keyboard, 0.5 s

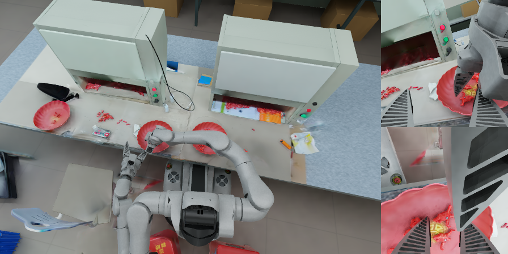R -263 1282 584, -30 91 30, -89 -38 27, 56. L -321 1174 505, 4 38 92, 94 30 -17, 119. Camera 1321, 0 88 48, 100 0 0

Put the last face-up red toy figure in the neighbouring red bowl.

R> d47 r41 s12 k3 e1
